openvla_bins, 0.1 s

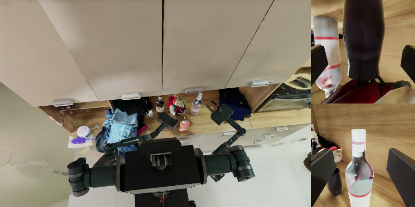R 412 7 1287, -65 -65 40, 76 -57 31, 56. L 164 86 1461, 60 -51 62, -79 -52 32, 80. Camera 1393, -2 -50 -86

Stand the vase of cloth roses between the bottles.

128 128 128 128 128 128 177 125 130 125 128 128 128 255
